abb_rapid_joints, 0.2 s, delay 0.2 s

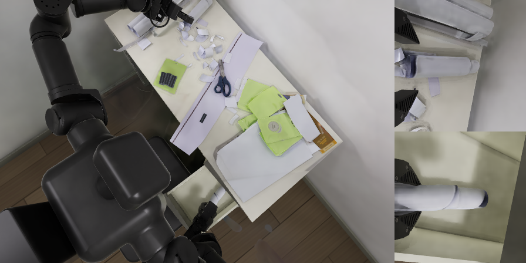R joints 146 -115 -54 -112 -70 -20 -48, 131 -271 -244, 39 7 -92, 27 -96 4, 37. L joints 48 108 32 -86 121 30 21, 575 516 88, 56 13 -82, 22 -98 -1, 72. Camera 175 -107 997, 12 16 -98, 80 -60 0
T_ROB_R: MoveAbsJ [146.0,-115.1,-53.7,-112.0,-69.7,-20.5,-47.8], vmax, fine, tool0;
T_ROB_R: g_MoveTo 37.2;
T_ROB_L: MoveAbsJ [47.5,108.2,32.1,-86.3,120.8,29.9,21.5], vmax, fine, tool0;
T_ROB_L: g_MoveTo 72.4;

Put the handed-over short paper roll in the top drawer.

T_ROB_R: MoveAbsJ [153.9,-123.9,-58.3,-101.9,-74.9,-32.1,-53.1], vmax, fine, tool0;
T_ROB_R: g_MoveTo 51.0;
T_ROB_L: MoveAbsJ [47.6,108.2,32.1,-86.3,120.8,29.8,21.5], vmax, fine, tool0;
T_ROB_L: g_MoveTo 73.1;
